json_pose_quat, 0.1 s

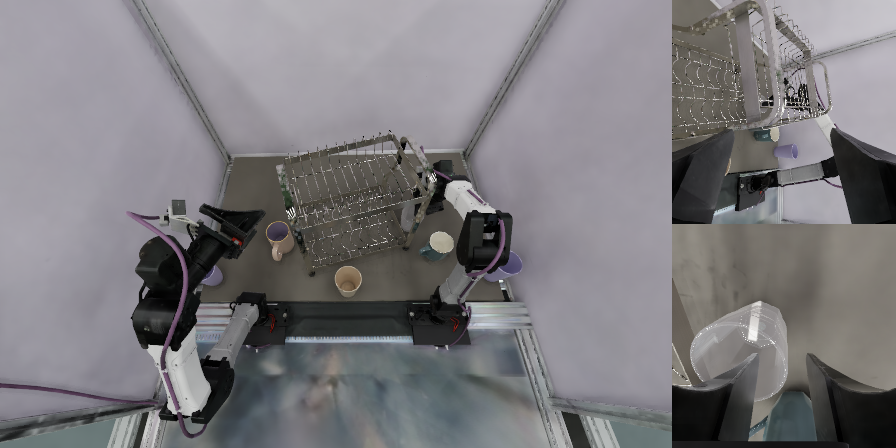R 369 -293 86, 34 16 -93, 19 -98 -10, 45. L 124 215 453, 91 -37 -19, 0 -46 89, 92. Camera -167 12 965, 49 3 -87, 0 -100 -3
{"right": {"position": [0.369, -0.293, 0.086], "rotation": [0.066, -0.978, -0.087, -0.180], "gripper": 0.045}, "left": {"position": [0.124, 0.215, 0.453], "rotation": [0.438, 0.718, 0.280, 0.462], "gripper": 0.092}}

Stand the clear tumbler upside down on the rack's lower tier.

{"right": {"position": [0.362, -0.296, 0.069], "rotation": [0.066, -0.980, -0.082, -0.171]}, "left": {"position": [0.156, 0.195, 0.497], "rotation": [0.516, 0.683, 0.264, 0.444]}}
